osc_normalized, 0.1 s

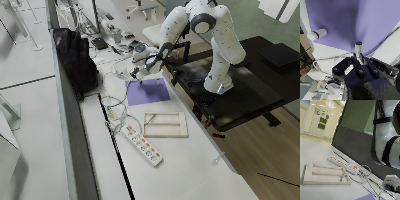R 483 -317 76, -3 -28 -96, 100 5 -5, 22. Camera 826 691 1018, -26 -60 -75, -92 40 0

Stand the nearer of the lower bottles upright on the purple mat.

[-0.001, 0.032, -0.050, -0.004, 0.001, 0.005, 1.00]
